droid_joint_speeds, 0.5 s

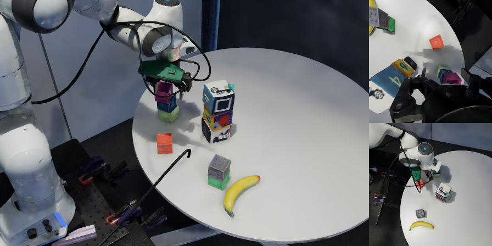R joints -5 4 16 -137 0 141 -22, 490 100 207, -1 2 -100, -56 82 2, 88. Camera -54 -715 1064, 42 56 -71, 80 -60 0

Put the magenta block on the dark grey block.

[0.13, 0.19, 0.04, 0.22, -0.09, -0.04, 0.17, 0.00]
